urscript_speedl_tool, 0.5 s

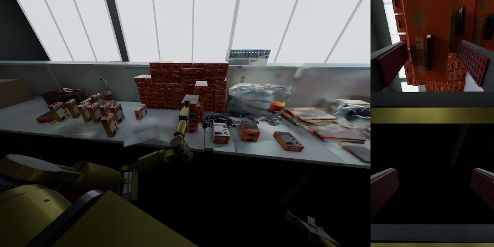R 629 810 268, 33 67 66, 90 0 -44, 83. L 18 331 705, 15 0 99, -1 100 0, 63. Base. Head 25 33. Camera 587, 0 55 84, 100 1 0

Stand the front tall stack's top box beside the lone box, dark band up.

speedl(in_tool([0.000, 0.000, 0.000, 0.00, 0.00, 0.00]), a=5) # right
rq_move(0) # right
speedl(in_tool([0.021, -0.003, 0.037, 0.01, -0.16, -0.01]), a=5) # left
rq_move(90) # left
set_base([0.000, 0.000, -0.004])
set_head([0.00, 0.00])
